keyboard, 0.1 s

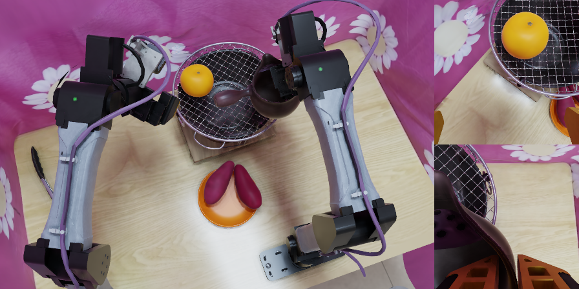R 163 788 455, 9 87 49, 95 -22 21, 10. L -137 781 417, 31 81 50, 85 -1 -52, 93. Camera 1078, 0 93 36, 100 0 0

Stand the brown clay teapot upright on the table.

R> d13 e3 x10
